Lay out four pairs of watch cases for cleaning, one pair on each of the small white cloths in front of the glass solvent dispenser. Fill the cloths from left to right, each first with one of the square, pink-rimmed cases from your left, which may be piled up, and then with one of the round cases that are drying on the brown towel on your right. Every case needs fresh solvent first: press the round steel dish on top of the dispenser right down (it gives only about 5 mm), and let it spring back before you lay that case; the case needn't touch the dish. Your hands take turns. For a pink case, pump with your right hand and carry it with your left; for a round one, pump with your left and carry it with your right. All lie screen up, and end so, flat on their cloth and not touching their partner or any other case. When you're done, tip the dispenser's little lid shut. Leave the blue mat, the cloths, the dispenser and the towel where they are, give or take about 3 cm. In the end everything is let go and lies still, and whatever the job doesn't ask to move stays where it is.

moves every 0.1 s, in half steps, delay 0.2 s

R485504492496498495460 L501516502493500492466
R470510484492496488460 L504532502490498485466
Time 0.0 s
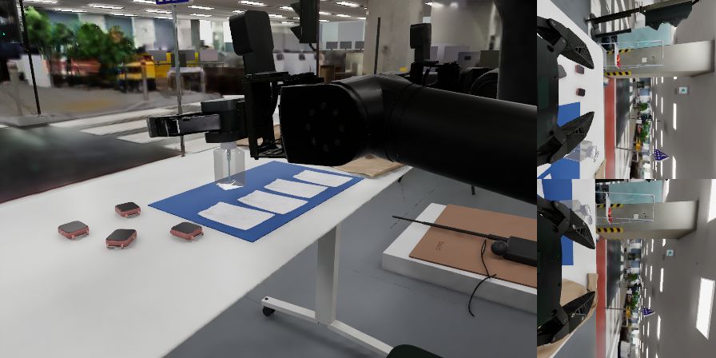C518 R541518504425501566566496575093e660507412 L458526409421514560560499580093e572512311

R438512469486492481460e493522551 L507550505482498473470e457504487
R418516457481488474460e476540573 L511572506473498463482e436512497
R395512443479482470460 L512578511468498459495
R388512441478484469460 L509580511468496457500
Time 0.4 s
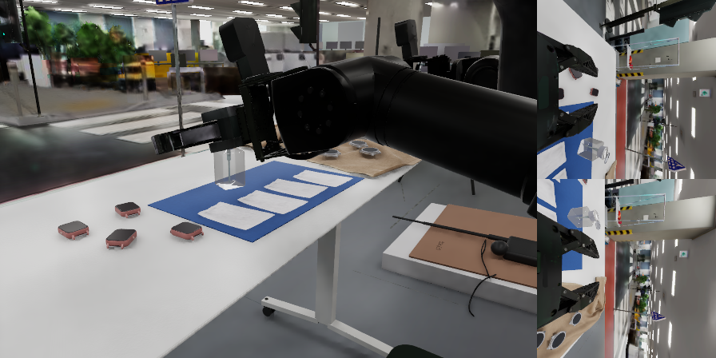C518 R529524498423522560560494579043e651513419 L461541409426542553558499581062e566515316

R382508440477484470469 L506576510470496460500
R382510440475484468483e314542587 L502572509472496461500e422532594
R382512443477484467494e310516617 L501556507479498470500e434518568
R385514449478484466500 L493536504487498482500
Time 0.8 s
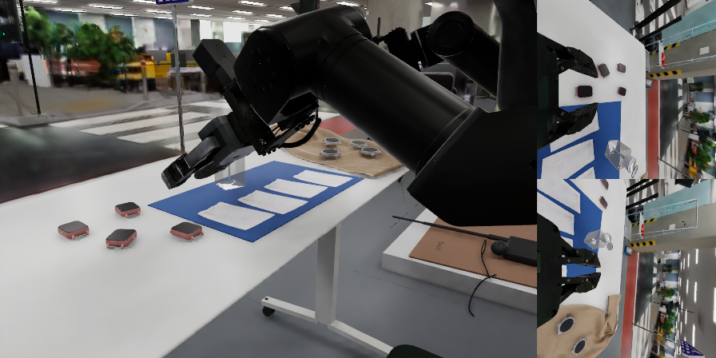C518 R510530486426549547552496586005e630521432 L464557410441570540556500583061e555520326

R394518457478486466500e335458624 L497520503494498490500
R394528454476484460500e342436629 L498506504
R406520462477486464500e363432608 Le482494476
R424514473482488470500e388434584 Le480490467
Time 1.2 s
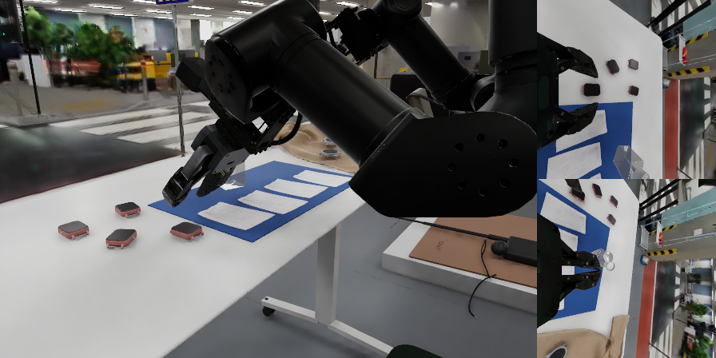C518 R493534477433566534543498590002e604519450 L463562411447577536556500583061e547522334

R457506490490494482500e434458546 L498504494
R487504500499498493500 L503502500
R502504499
hold
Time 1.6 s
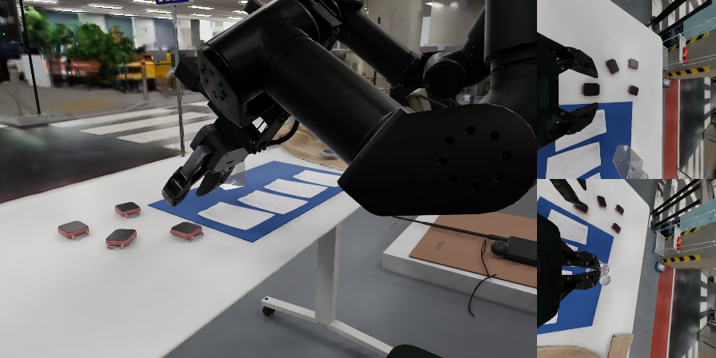C518 R484536473441577525539500592002e589511461 L463562411447577536556500583061e545521332

L497500497
hold
hold
hold
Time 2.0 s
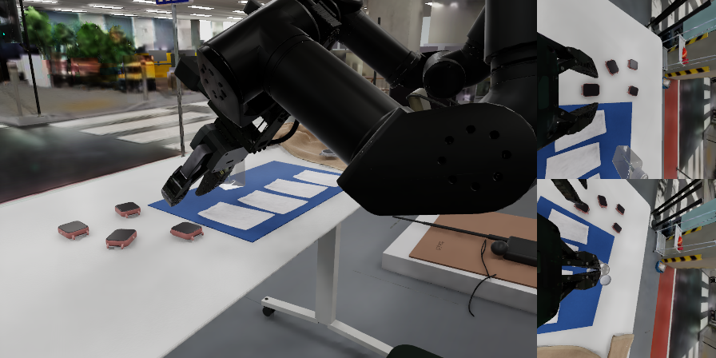C518 R484536473441577525539500592002e589511461 L463562411447577535556500583061e545521331

hold
R489512502 L503520497
R474522504 L505540496500498500500
R471532506 L508552493
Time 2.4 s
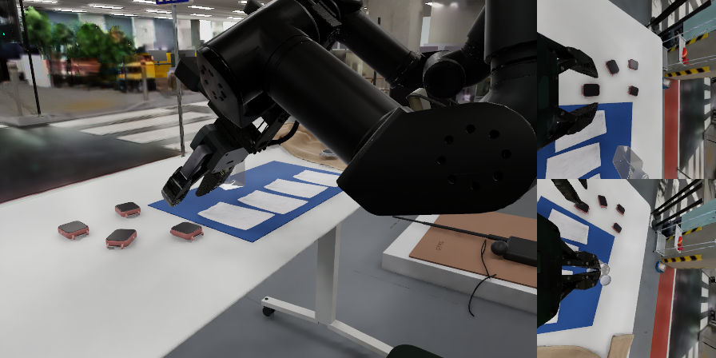C518 R483536473441577525538500592002e589511462 L463562411446576536555500583061e545521330

R471538506e505484546 L509550498e497490466
R485538505e515486548 L506538498e491490471
R498534504 L505530496
R502524496 L503514500500500500467
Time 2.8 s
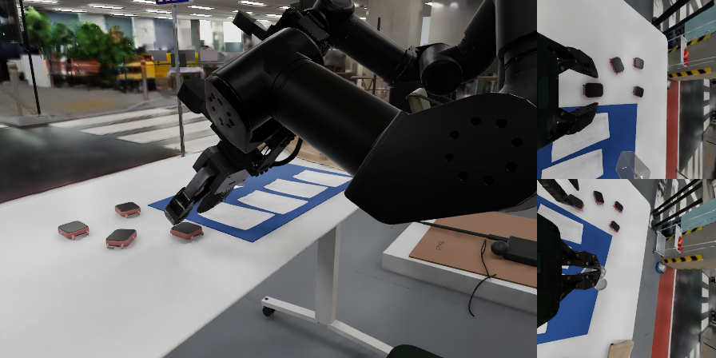C518 R478543475441577525539500592002e589509467 L464572410446577535555500584061e546520325

R504518499 L500504500500500500467
R504514499e511494522 L500500500500500500474
R504510499e508492522 L500500500500500500489
R503506500 L500500500500500500490
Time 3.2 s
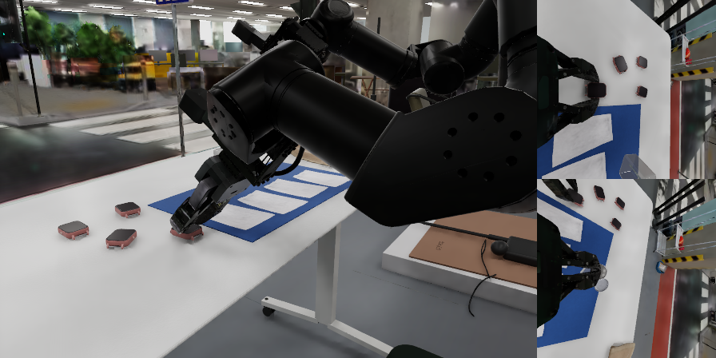C518 R478546474440576525539500592002e591508470 L464573410446577535555500584039e545519324

R501504502 L498500501500500500490
R501504502
R503506500
R503504500
R503504500
R503504500
R501504502
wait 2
R503486500 L500486500
R504468502 L501472502500502500490
R521462521498496501540 L503468513501518502490
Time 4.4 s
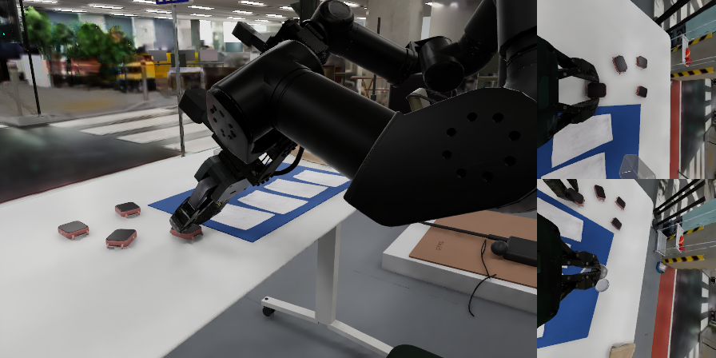C518 R479546474442577525538499592002e593507474 L464572410447577535555500583039e543518323

R535458541498492504540e538482557 L507476523501534502490
R567478577503490503540e576478579 L512484529500548503490
R586490590503488503540 L518486540500558503490
R598504595501486502531 L517490538498560501490
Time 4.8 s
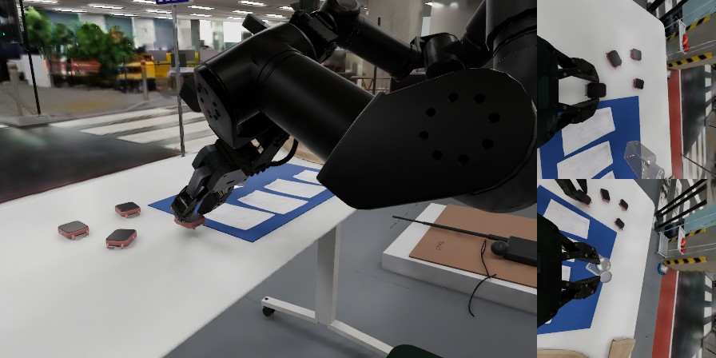C518 R489542484440577520532500595045e603504482 L467568416459577549576499565039e533513318

R596506596501486502520 L517492538498560501490
R598512598504486502508 L517496538498560501490
R596516596503486503500 L519498537497560503490
R600522594501486502500 L519500537497560503490
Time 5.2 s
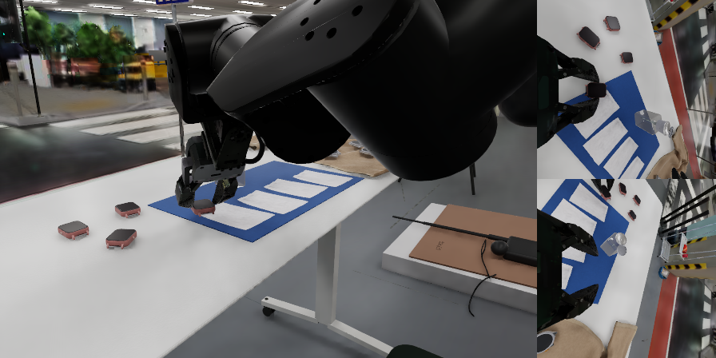C518 R507545500438577514523500597070e623496494 L471566424480576561595499532039e517503313

R598526595503486500500 L520502538500562503490
R597532591503486500500 L516506531498552501490
R598538592502488499500 L512510524498542501490
R593546586502488499500 L507514518500528500490
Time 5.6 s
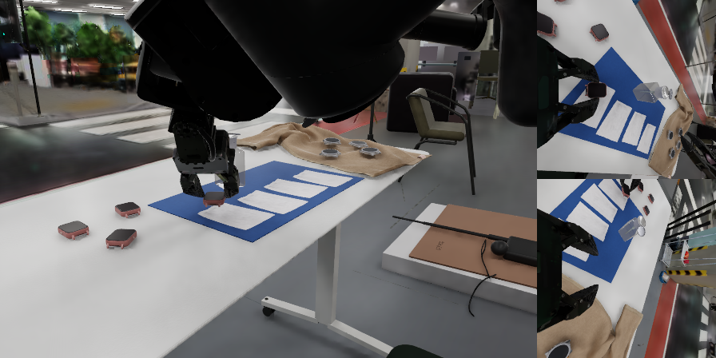C518 R526550519436576507512500599070e644483500 L475566431506577564600500490039e505495316

R583550581502490499500 L504522510500516500490
R559550552500494500500 L501524504500506500490
R535542531500496500500 L501520502
R509520508 L503512500
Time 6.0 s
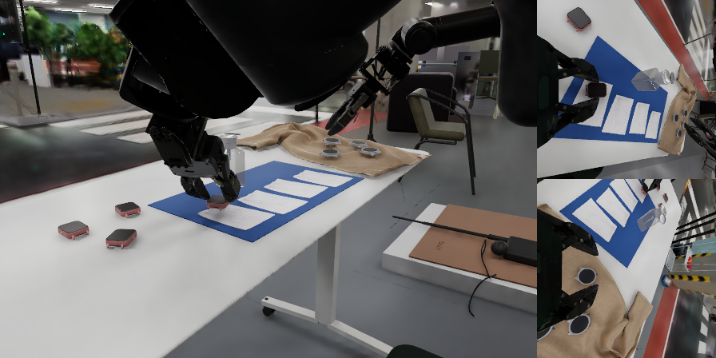C518 R543560535436577504505499600070e654474501 L476570434515577562597500477039e502494320

R498504501e499514496 L503506500
R492496497
R493494498
R493492498
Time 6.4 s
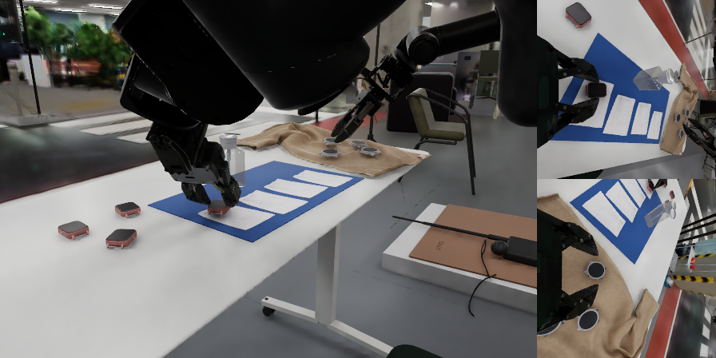C518 R545563536436577502504500600070e655475500 L476571434515577562597500477039e502495321

R493494498
R493494498
R494496500
R496496501
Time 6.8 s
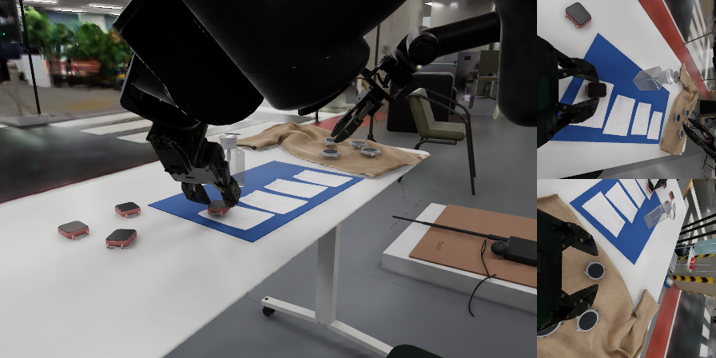C518 R545563536436577502503500600070e655476500 L476571434515577562597500477039e502495321

hold
hold
hold
hold
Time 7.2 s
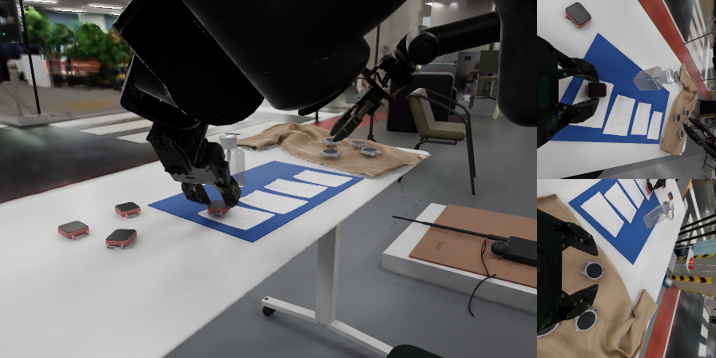C518 R544562536436576502503500600070e654476499 L476571434515577563597500477039e502495321

R500518500504500499500 L500498500500500500514
R500534503509500498500 L500498500500500500514
R500540497506500498500 L499486498500500500512
R502536499504500499500 L497472500500500500506
R500526503 L496452520500496500460
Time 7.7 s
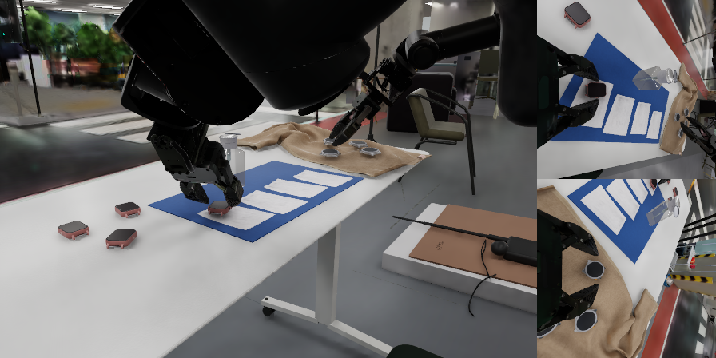C518 R544567536436577505503496600070e654478499 L477571434515577562597500476050e502495321

R502524499 L499440538500494500460
R502512499500500500469 L502420575501490502462
R502506499500500500469 L501410597501484502480
R502502499500500500475 L504404615504484502492
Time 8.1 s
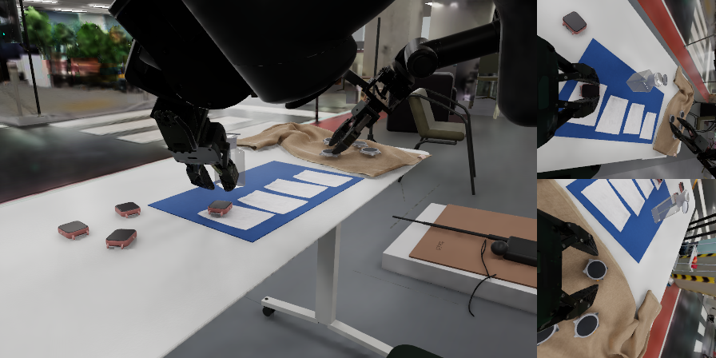C518 R544571536436577506503494600058e653481498 L476559443511578562599500483011e500495329

R502502499499500498490 L502410615503482500500
R502502499499500498490 L502422612503482500500
R502502499500500500490 L501432608503482500500
L500468579502486499500
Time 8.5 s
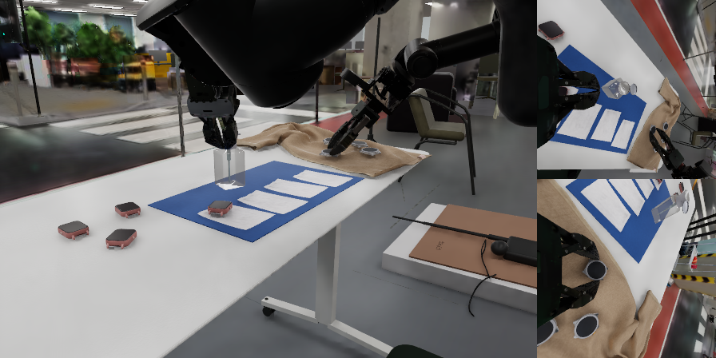C518 R544571536436577506503494600050e653481498 L477544463503577564600501495003e498497346

L500494558502490499500
L496526522499494498500
L500534506
L496534493
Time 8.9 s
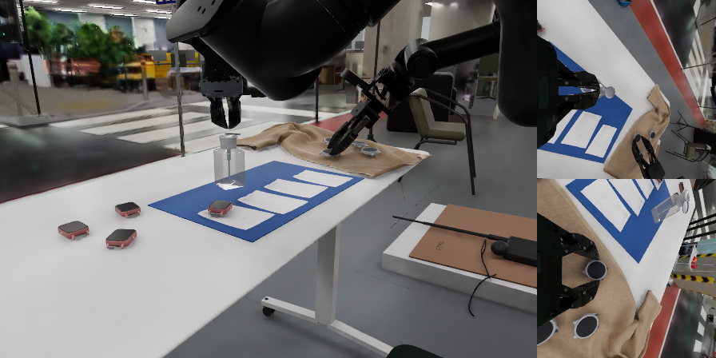C518 R544571536436577507503494600050e653481498 L477541476499576565600500502003e500498360

L501526492
L500514494
L499512493
L498510494
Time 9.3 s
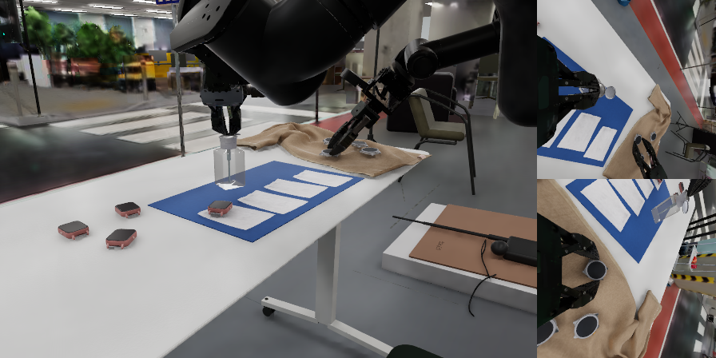C518 R544571536436577506503494600050e653481498 L477545475499576565600500502003e501500360

L498510494
L499508493
L499506493
L500506494
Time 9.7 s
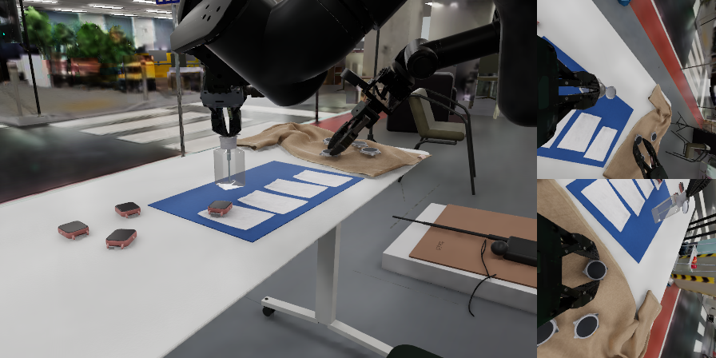C518 R544571536436577506503494600050e653481498 L477545475499576565600500502003e501499360

L499506496
L499506496
R500488500 L499490496
R500472500 L498472494
R485456479 L476472478500490500540
R468444459 L454476468503482500540
R448450418500494503490 L425504443503470500540
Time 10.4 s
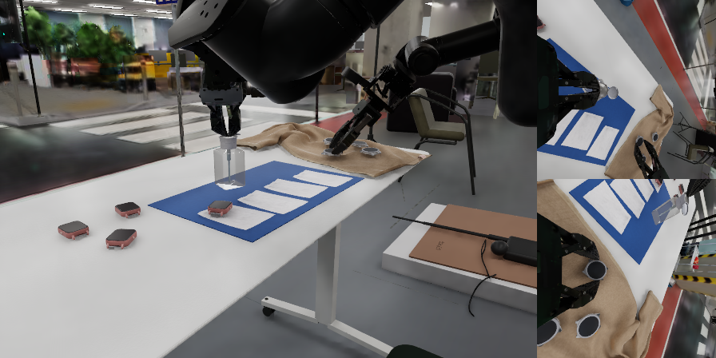C518 R545568534437578506504495600050e653479498 L475543473497577563600500504010e501500359

R438458398500492503490 L407518429503462500532
R428464383498492504490 L401532416502460499521
R428472380498492504490 L401534419503460500512
R427476378498492504490 L398540419503458500505
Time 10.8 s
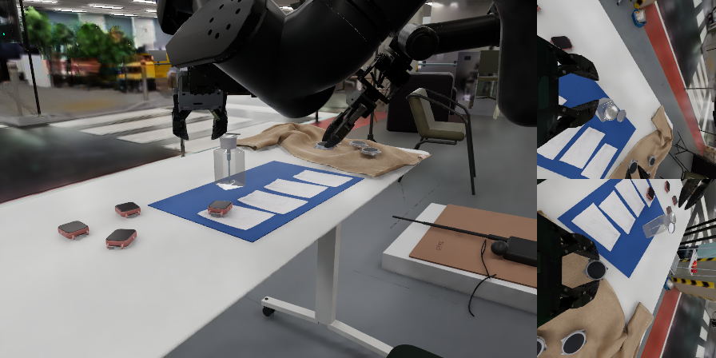C518 R535561515438578504500496600050e651482498 L458547459482577561596500528056e504504353

R428480377498494504490e447572472 L401546419502460499500e516514473
R428482377498494504490e437576464 L409548428502464499500e513510478
R427484378500494506490 L414552431500466500500
R426486381500494506490 L444544453501476502500
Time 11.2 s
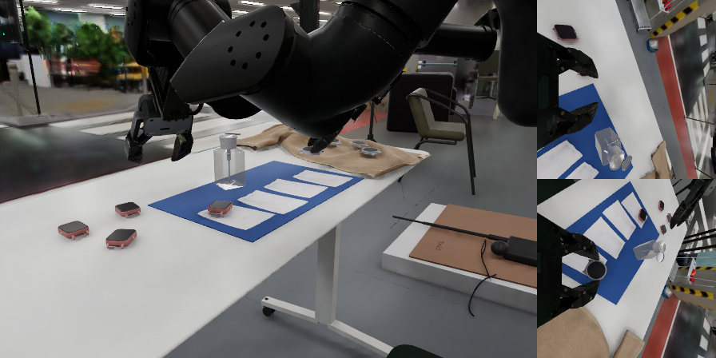C518 R523560491438578500496497600050e641494493 L438557442466577554585500553060e508507348

R430492376497492503490 L468536475503486500500
R429496379497492503490 L486516493503494500500
R429498381498494504490 L494502500
R432506382500494503490 L497492505
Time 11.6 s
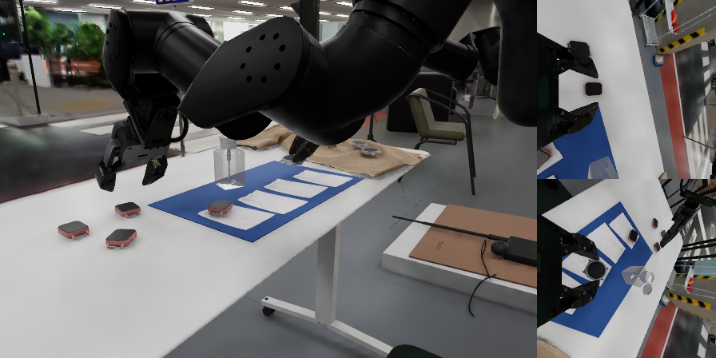C518 R509559466437577496492498600050e626506484 L431565434460577549578500563060e510509346

R432508379498494501490 L495492507
R435516385498494501490 L495492507
R436520386 L497494505
R448528410498496501490 L498496501
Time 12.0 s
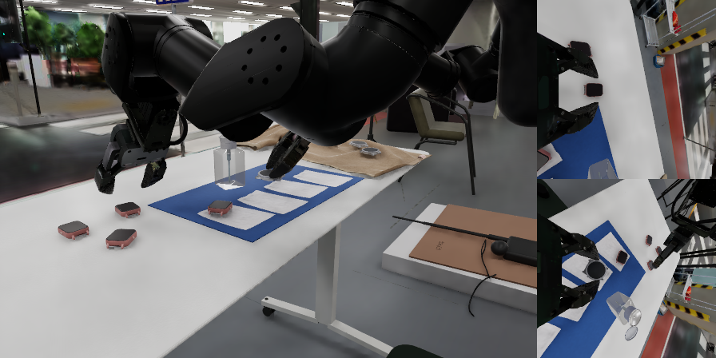C518 R497562442436577493487498599050e611513472 L430565435460577549578500563060e510509346

R458532427e459500477
R475536471e477494498
R485532486
R493524501
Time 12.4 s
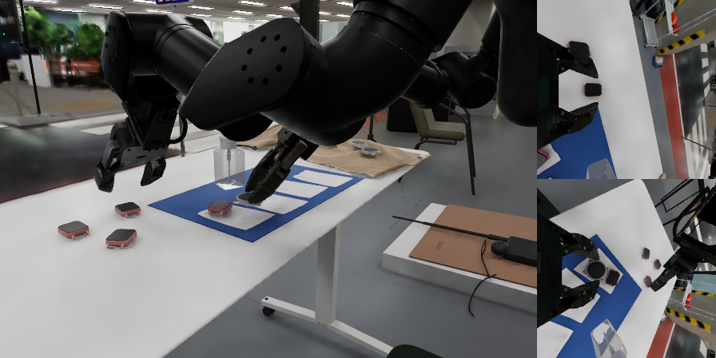C518 R489569427437577491485499599050e603515465 L430564435459577550577500563060e510509346

R494518505
R494506505
R494500505 Le493494495
R494498505 Le493494495
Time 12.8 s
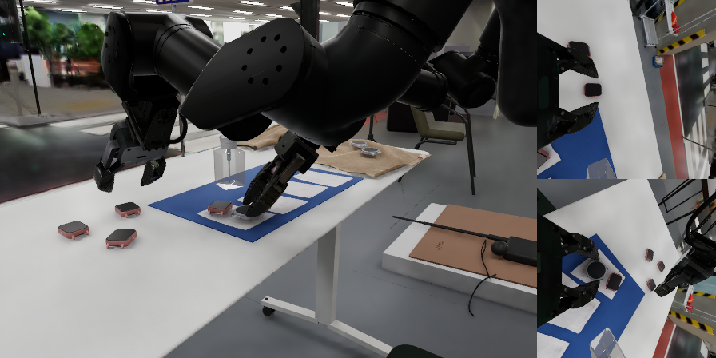C518 R489573426437577491485499599050e602515465 L430564435459577550577500563060e510509346

R494498505
R494498505
R494498505
R494498505
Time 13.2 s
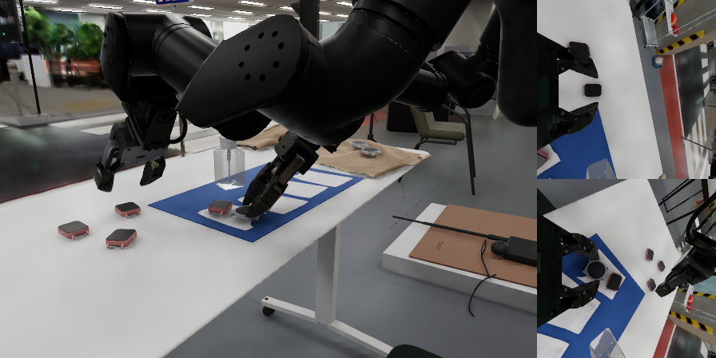C518 R489573426437577491485499599050e602515465 L430564435459577550577500563060e510509346

R495498504
R495498504
R494498505
R495498504
R497498505
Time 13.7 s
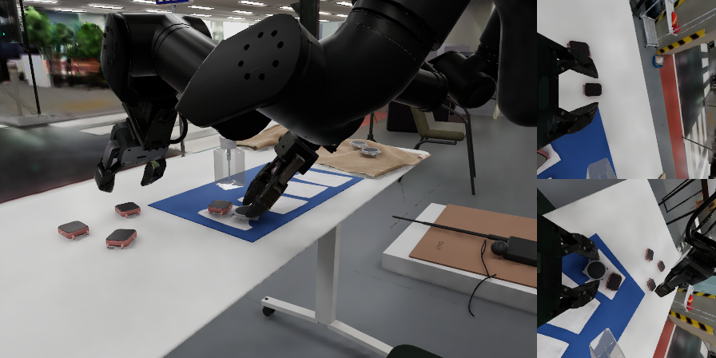C518 R489573426436577491485499599050e602515465 L430564435459577550577500563060e510509346

R498498504
R497498503501500502514 L499516498
R497498503500500500514 L499534498
R500484500500500500512 L502544496499498498500
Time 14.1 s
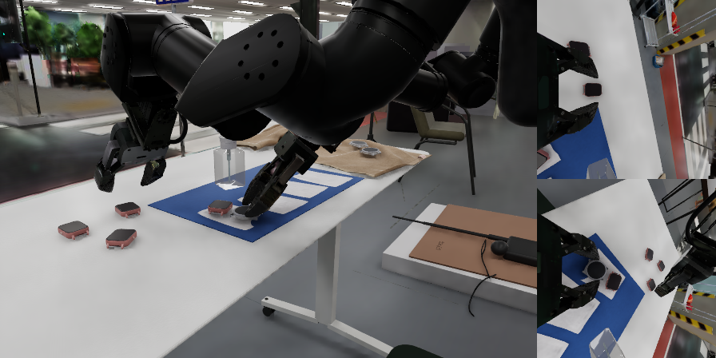C518 R488573427436576491485499599051e602515465 L430565436459576550577500563060e510509346

R500468500500500500505 L505542496
R491434521498508501460 L503530500
R484414543498514501460e482490510 L504524499
R474404578498526504460e476488512 L503512500499500498468
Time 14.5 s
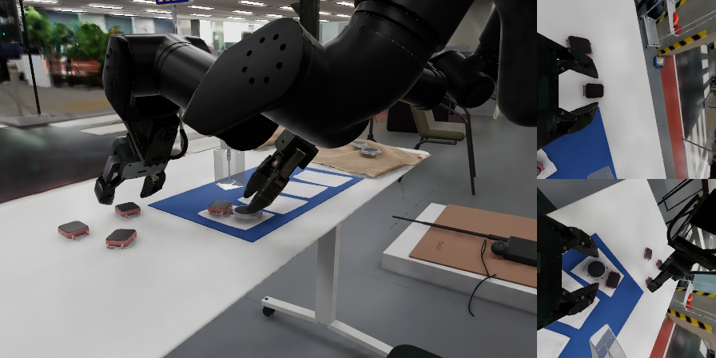C518 R489568429437577493487498599056e600514465 L429572435459577549577500564060e511509346

R471406601500532503469 L504506502499500498468
R469414614498536501480 L501502502500500500474
R466418617497538503490 L503502500500500500489
R470436621497540500500e463476519 L503502500500500500490
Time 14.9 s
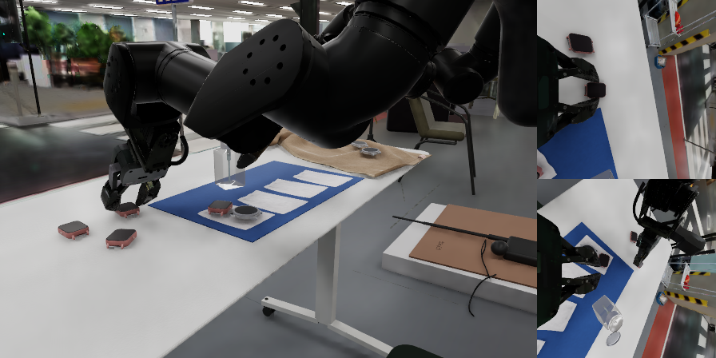C518 R483548450436577509512499599005e595511466 L430573435459577549577500564039e511510346

R470448618497540500500e466468534 L503500500500500500490
R477480599500530500500 L501500502
R482506568498522501500
R493530532500510500500
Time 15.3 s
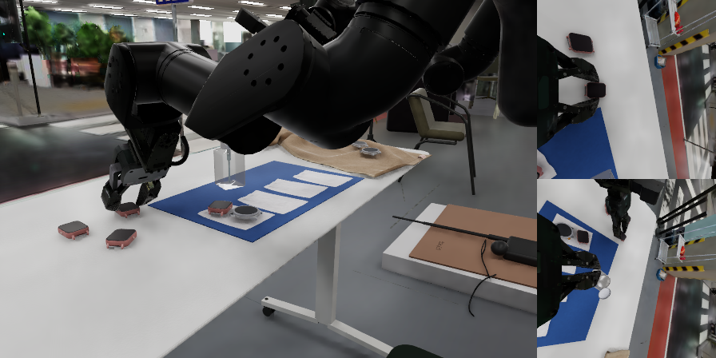C518 R478540470440577522534500594003e590508468 L430573435459577549577500564039e511510346

R498536510e516492531
R503534497e519490534
R506526498
R505514496
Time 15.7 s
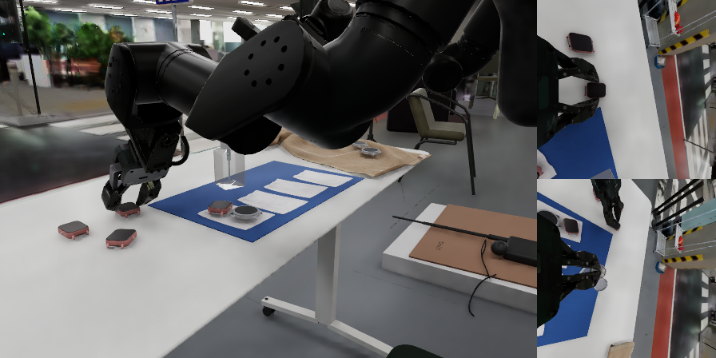C518 R477545475440576525539500592003e591507471 L430573435459577549577500564039e511510346

R505510496
R503508495
R503508495
R505508496
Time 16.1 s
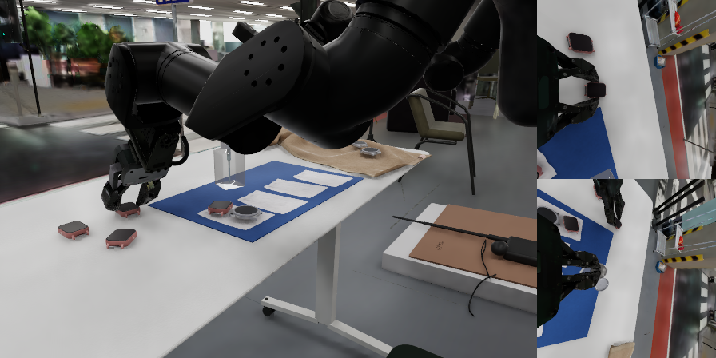C518 R478546475440576525538500592003e592507473 L430573435459577549577500564039e511510346

R505506496
R505506496
R505506496
R503488497 L502488499
R506470498 L502474499
R526458517498502501540 L521462509501512502490
R543452537500504503540e537492540 L539460514501522502490
R577470565501506502540e573494554 L578468523501536502490
R598482577501504502540 L608474531500548500490
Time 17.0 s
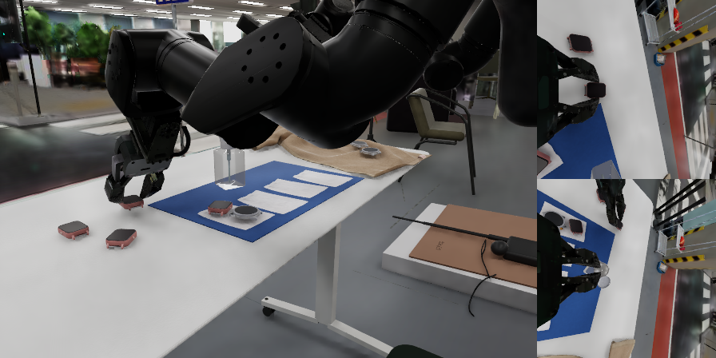C518 R484541477442577525539500592030e597506476 L434568436463577552581500558039e510509343

R610494582501506502530 L625482535498554501490
R610498582501506502520 L626486536500556503490
R612504580500506503508 L629492536501558502490
R612506583501506502500 L625496532498556501490
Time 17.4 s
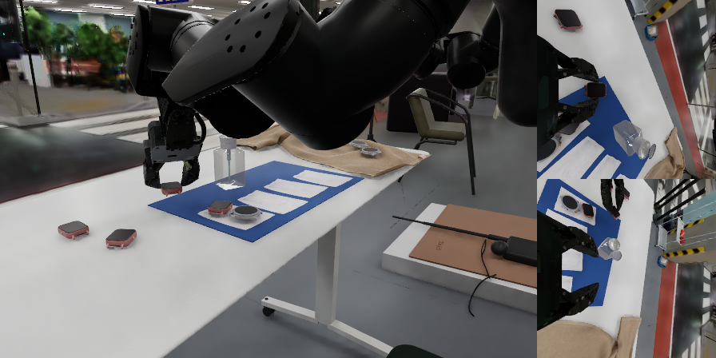C518 R505540492443577527542500591069e616505485 L458564443484577562597499526039e507505335

R612510583501508502500 L622502532498554501490
R612510583501508502500 L624506533501554502490
R614516583503506500500 L600516524501544502490
R612518583503506500500 L577522518498534501490
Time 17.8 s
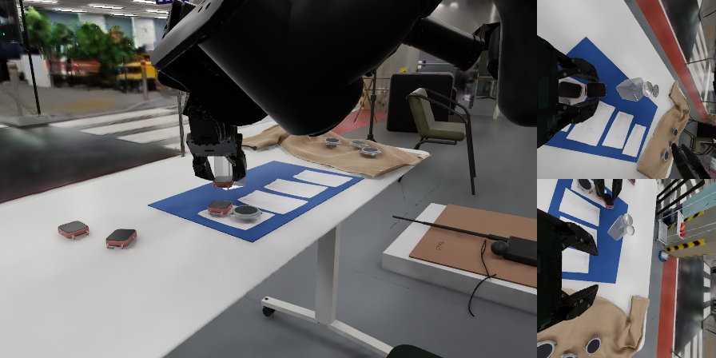C518 R528544508443577529546501589071e641498489 L483564450508576564599500487039e504502333

R613524582501506502500 L541528507498520501490
R613526582501508502500 L520530504500510500490
R615532581502508499500e579460463 L504528499
R612534580502506499500 L504522499
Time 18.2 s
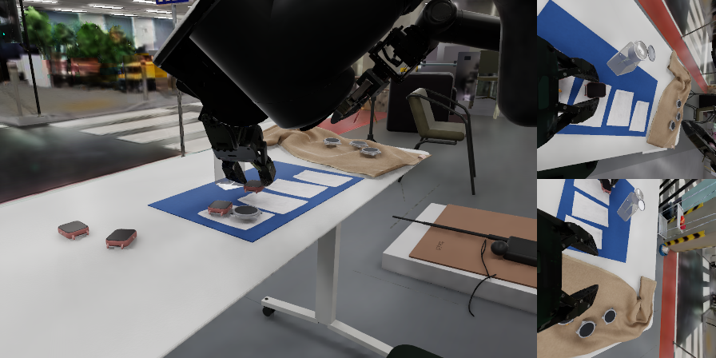C518 R553550526444577531549501587071e664487486 L493570452518577561596500471039e503501334

R604540577502508499500 L503510500
R596548571502508499500 L503504500
R566546546
R539540527
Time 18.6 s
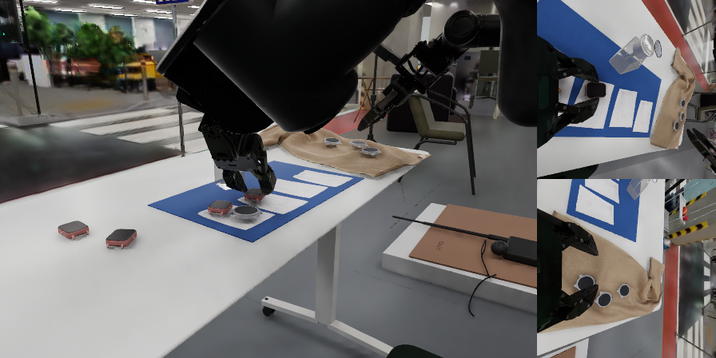C518 R570558539445577533552500586071e673482481 L493572452519577561596500471039e503502335

R512518511
R503506503
R496496501
R496496501
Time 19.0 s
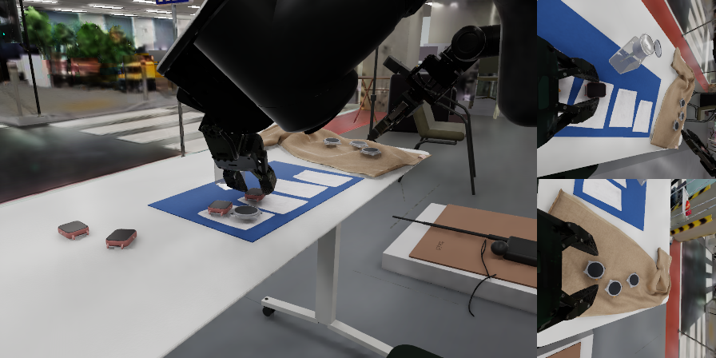C518 R576563542446577534553499585071e676482478 L493572452519577561596500471039e503502335

R496496501
R496496501
R496496501
R496496501
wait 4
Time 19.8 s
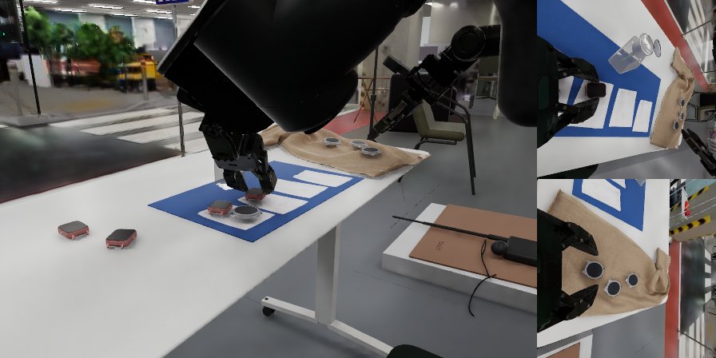C518 R575562542446577534553499585071e675482478 L493572452519577561596500471039e503502335

R500516500502500499500 L499500498500500500514
R500532500505500496500 L499500498500500500514
R503542500505500493500 L500484500500500500512
R502538499 L500468500500500500506
R501528502 L482434507500494500460
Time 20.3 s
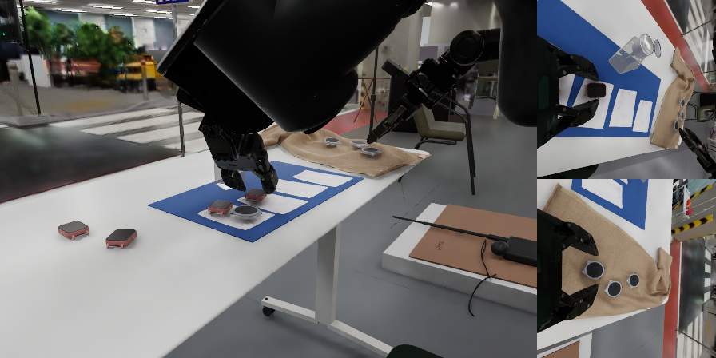C518 R575568542447577536552496585071e674483479 L494570452519577561596500471051e502501335

R503522500 L466412513500490500460
R501510502500502500468 L443392538504482502462
R503504500500502500468 L428390554503476500480
R501500502500500500474 L436400579503472500492
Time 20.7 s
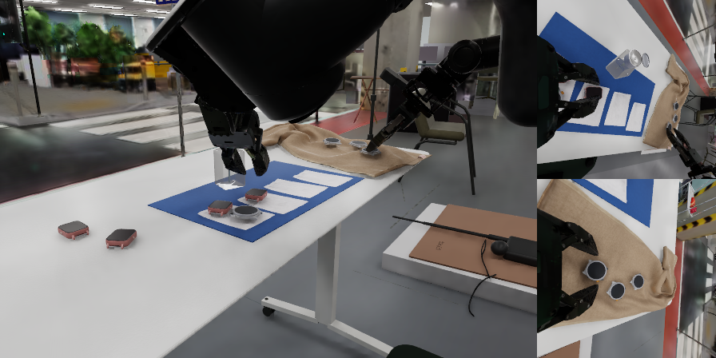C518 R575571542448577537553496585058e673485479 L486554456513578562598499480011e500499342

R501502502499500498490 L444414594501468502500
R501502502499500498490 L475454585502474499500
R501500502502500499490 L488482569503482500500
L495520531499490498500
